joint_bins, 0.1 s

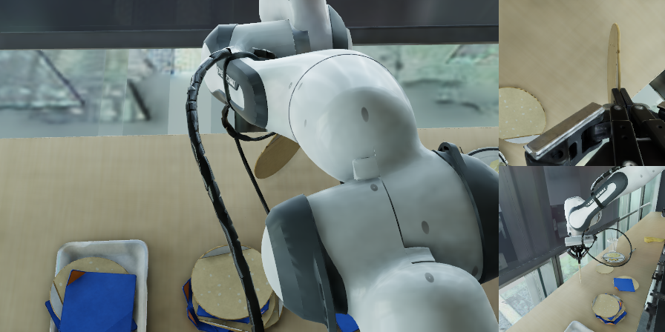R joints 14 57 -7 -71 5 128 53, 740 125 150, -1 0 -100, 72 70 -1, 3. Camera -10 190 1211, 53 0 -85, -1 -100 0

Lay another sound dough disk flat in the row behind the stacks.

128 128 128 129 128 128 128 9
